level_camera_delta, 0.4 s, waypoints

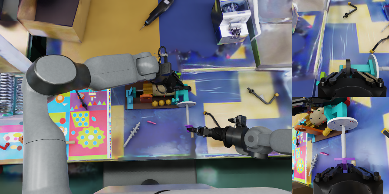R 186 1070 150, -66 71 23, 73 68 1, 12. L 162 1045 328, 61 79 1, 2 -1 -100, 12. Camera 1135, 0 96 26, 100 0 0

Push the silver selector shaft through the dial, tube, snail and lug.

R496498518500499471488 L500500500500500500488
